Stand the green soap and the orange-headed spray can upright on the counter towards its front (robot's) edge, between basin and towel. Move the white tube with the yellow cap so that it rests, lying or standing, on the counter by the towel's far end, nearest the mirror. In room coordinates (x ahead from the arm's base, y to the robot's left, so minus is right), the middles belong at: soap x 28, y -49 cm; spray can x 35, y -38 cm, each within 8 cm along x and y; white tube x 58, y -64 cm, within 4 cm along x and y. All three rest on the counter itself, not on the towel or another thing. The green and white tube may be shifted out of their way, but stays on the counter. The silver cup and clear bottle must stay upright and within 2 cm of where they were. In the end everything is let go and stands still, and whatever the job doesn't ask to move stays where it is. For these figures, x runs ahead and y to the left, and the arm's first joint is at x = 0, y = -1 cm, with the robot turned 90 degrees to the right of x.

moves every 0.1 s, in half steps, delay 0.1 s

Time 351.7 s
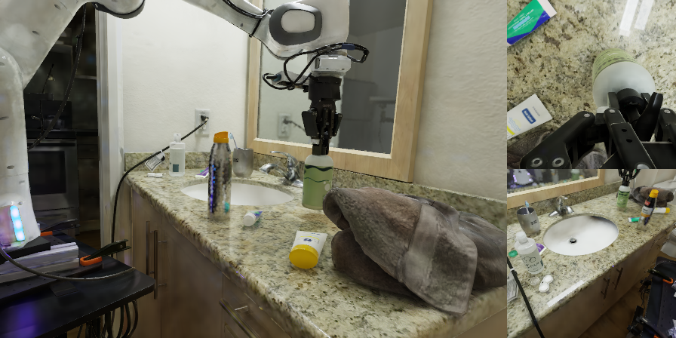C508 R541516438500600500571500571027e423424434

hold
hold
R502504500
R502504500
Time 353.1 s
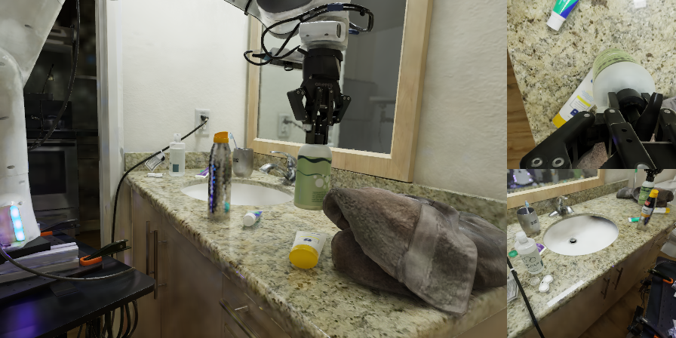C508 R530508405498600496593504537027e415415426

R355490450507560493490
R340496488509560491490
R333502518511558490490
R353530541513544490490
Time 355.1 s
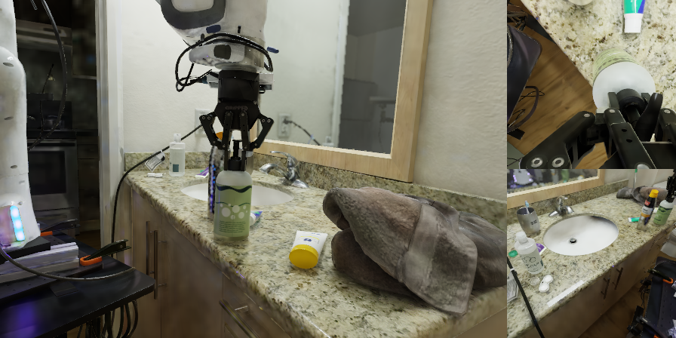C508 R493521396499600498599501488027e387402407

R497496507
R497496505
R496496501
R498496500
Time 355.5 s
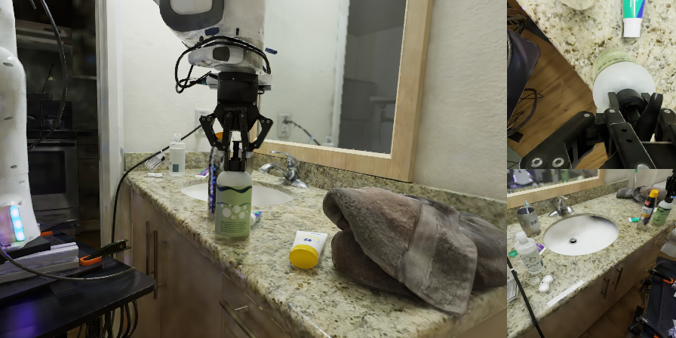C508 R493521397500600499599500488027e386402407

hold
hold
hold
R499500496
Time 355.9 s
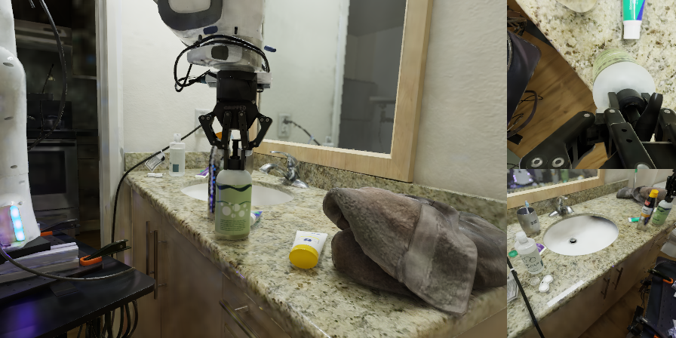C508 R492521398500600500599500488027e385402406

R499502496
hold
hold
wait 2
R502500498498498502525
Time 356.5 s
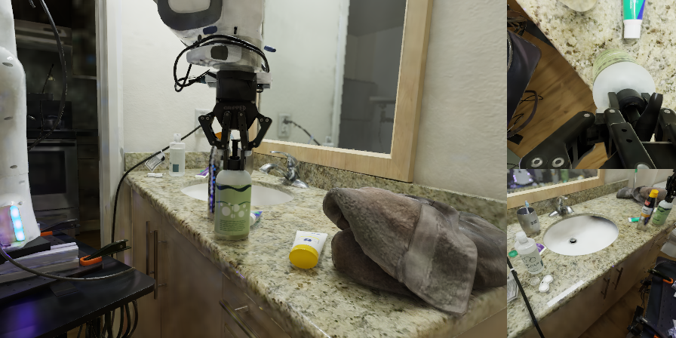C508 R492521398500600500599500487027e385402406

R502500498498498502525
R502500498498498502525
R502500498498498502517
R501500496498498502508
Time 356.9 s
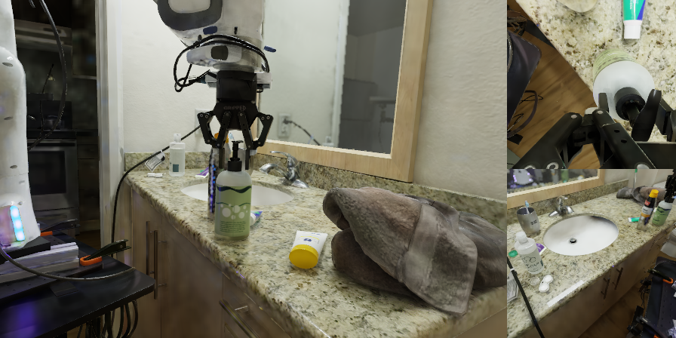C508 R492521398500600500599500488049e385402406

R501500496
hold
R499502496
R499502496
R497502496
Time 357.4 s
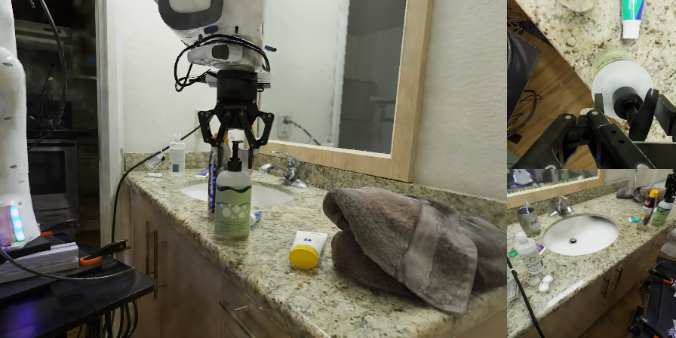C508 R493521398500600500599500488052e385402406

hold
hold
R500472500
R500444500
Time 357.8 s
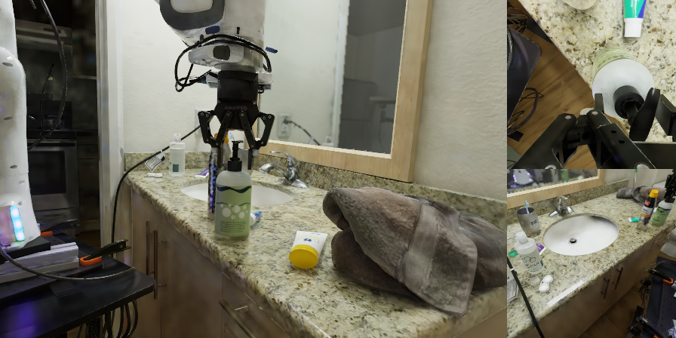C508 R492521397499600499599501488052e386402407

R502400502
R503364508
R533370529488506498507
R562390547473508498507
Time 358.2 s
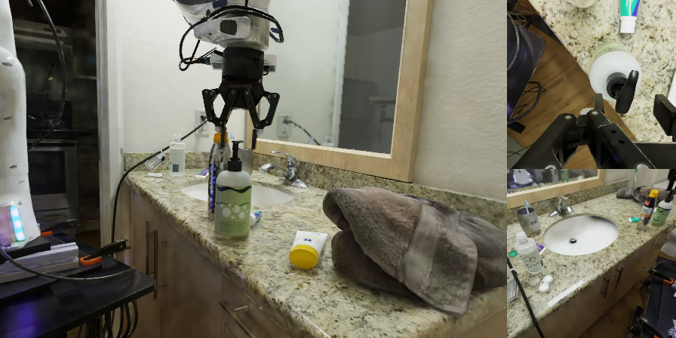C508 R494509397498600497599502490054e384402406

R594448560456510503513
R620504566442510507508
R633564550432510508515
R638602531427510509509
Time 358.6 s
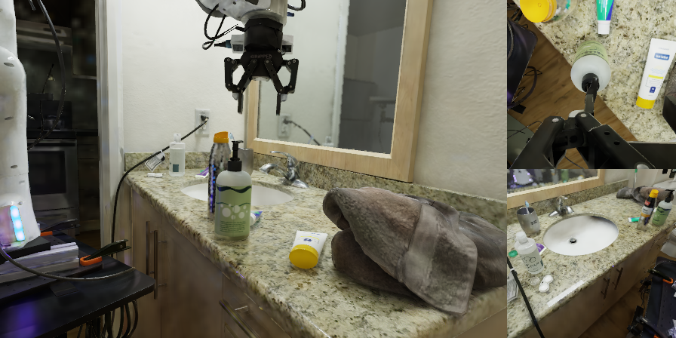C508 R505497405497598481599500488069e390404413

R624630505425512510515
R611638487426512507508
R585636462442508505508
R562628444458506501500
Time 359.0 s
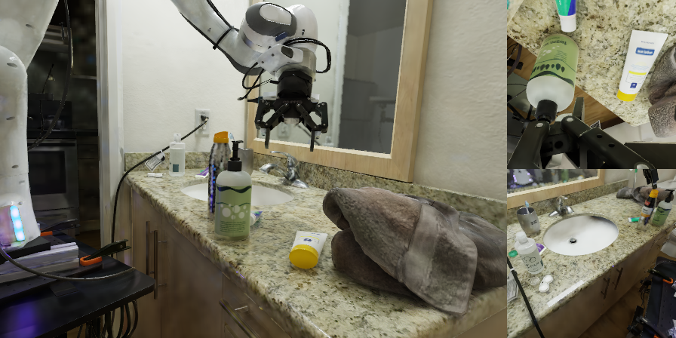C508 R520517408490585449599502484086e413416434

R539602435475504498500
R528578431489502494500
R523540452496500490500
R520512475500500490500
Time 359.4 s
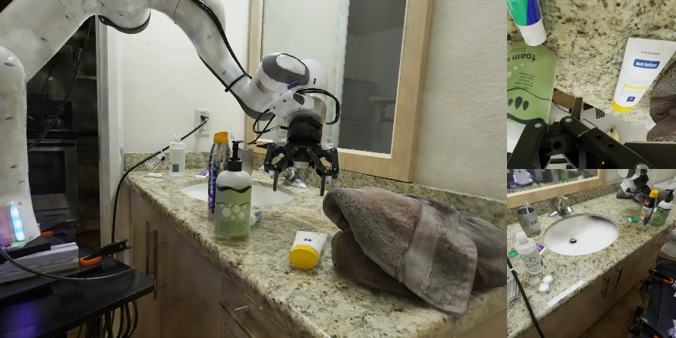C508 R523535399485577437598503481087e425429442

R517496495502498490500
R517492503502498490500
R515494506503496491500
R513494504501498492500
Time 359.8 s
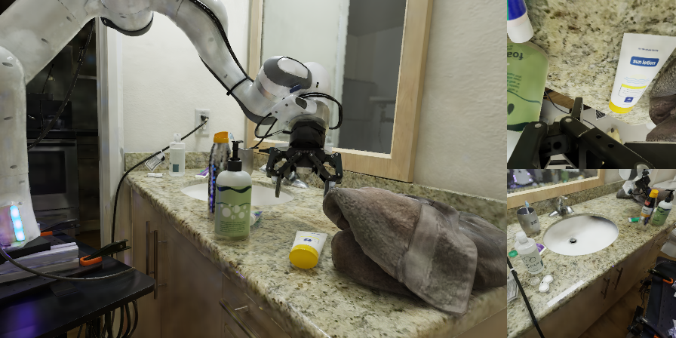C508 R524536396486577437598502480087e426431442

R507494503501498494500
R502496502
R498496502
R494498501
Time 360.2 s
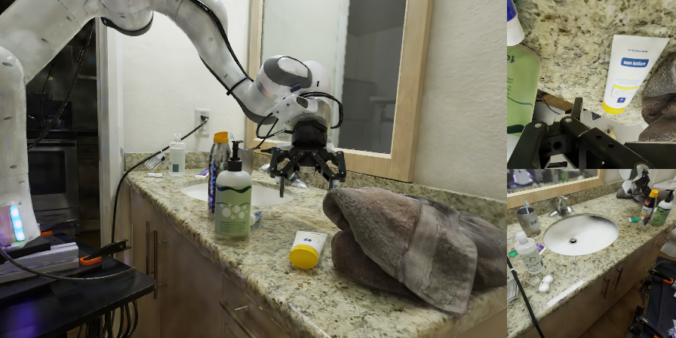C508 R526535397489577437598499481087e426430442

R492500501
R492502501
R492502501
R496502501
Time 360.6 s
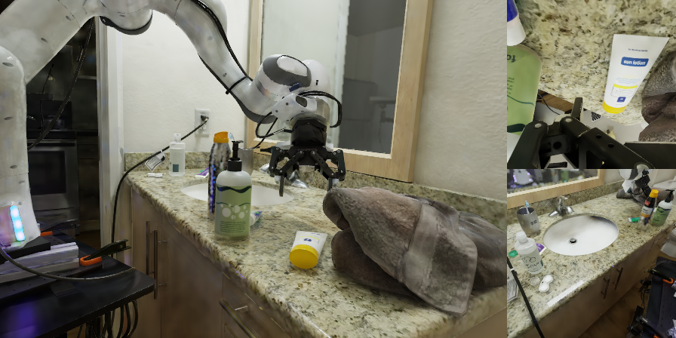C508 R526535397489577437598499481087e426430442

hold
hold
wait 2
R498532474
R494564448
